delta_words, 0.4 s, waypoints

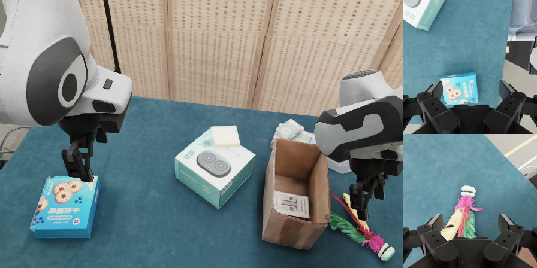R 425 675 412, 29 87 -40, -71 -9 -69, 85. L -186 487 393, 0 100 3, -9 3 -100, 85. Camera 803, 2 73 69, 100 -3 0

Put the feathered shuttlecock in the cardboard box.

R right 21 down 55 near 5 tipnear 4 cw 10 tipright 10 open 1
